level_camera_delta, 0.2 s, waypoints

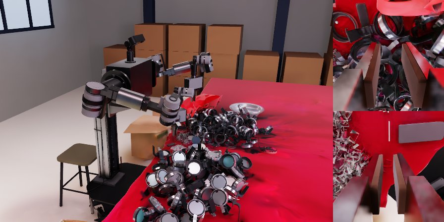R 54 793 1739, -2 100 3, -87 0 -49, 8. L 191 648 2013, 0 100 0, 77 0 64, 17. Camera 856, 0 34 94, 100 0 0

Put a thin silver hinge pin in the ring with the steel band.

R502510496500500500501 L500500500500500500501
